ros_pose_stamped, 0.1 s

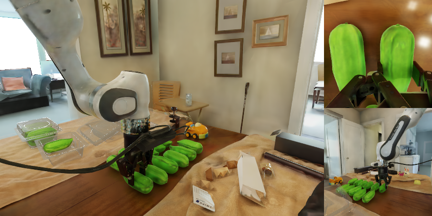R 521 46 36, -2 0 -100, -99 -15 2, 47. Camera 201 -448 435, 64 72 -27, 75 -66 -2
pose: {position: {x: 0.5212, y: 0.0458, z: 0.0363}, orientation: {x: 0.758, y: -0.652, z: -0.009, w: 0.009}}
gripper: {position: 0.0471}

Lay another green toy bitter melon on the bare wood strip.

pose: {position: {x: 0.5302, y: 0.0453, z: 0.0355}, orientation: {x: 0.766, y: -0.642, z: 0.000, w: 0.002}}
gripper: {position: 0.0621}
